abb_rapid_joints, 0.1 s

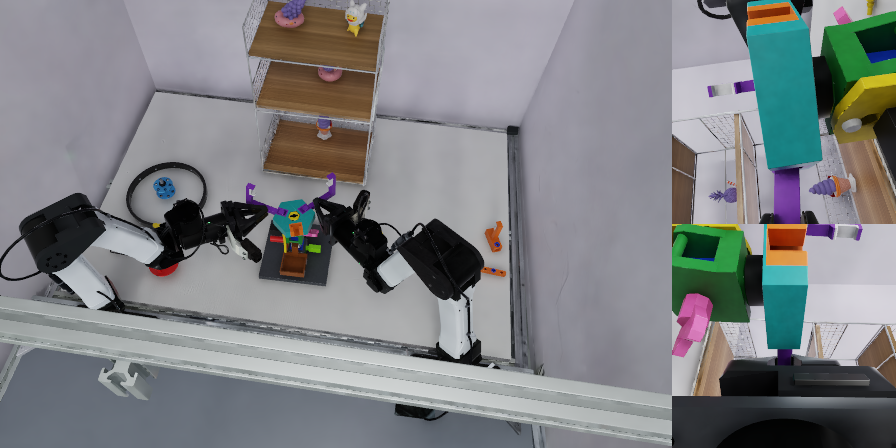R joints 49 108 36 72 1 89, 313 -39 167, 67 74 1, -1 0 100, 12. L joints -46 87 24 59 10 96, 266 84 173, 56 -82 -10, 4 15 -99, 12. Camera -390 -180 1202, 53 7 -84, 15 -99 1
T_ROB_R: MoveAbsJ [49.3,107.5,36.4,72.2,1.3,89.2], vmax, fine, tool0;
T_ROB_R: g_MoveTo 12.0;
T_ROB_L: MoveAbsJ [-45.9,87.4,24.0,58.8,9.7,95.8], vmax, fine, tool0;
T_ROB_L: g_MoveTo 12.3;

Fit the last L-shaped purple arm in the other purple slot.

T_ROB_R: g_MoveTo 0.0;
T_ROB_L: MoveAbsJ [-45.3,92.2,22.7,67.9,14.0,92.0], vmax, fine, tool0;
T_ROB_L: g_MoveTo 0.0;
